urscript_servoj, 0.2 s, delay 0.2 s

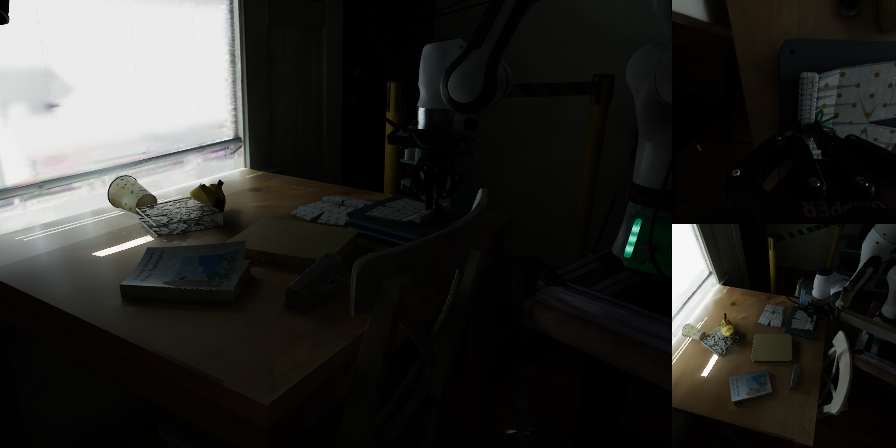R joints 55 8 -25 -151 8 158 101, 375 202 74, 0 0 -100, 98 21 0, 19. Camera -438 1104 449, 75 -58 -33, -62 -79 0
servoj([0.9605, 0.1348, -0.4408, -2.6406, 0.1455, 2.7577, 1.7618])
rq_move(201)

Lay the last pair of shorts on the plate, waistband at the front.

servoj([0.9562, 0.1339, -0.4434, -2.6344, 0.1449, 2.7516, 1.7605])
rq_move(255)
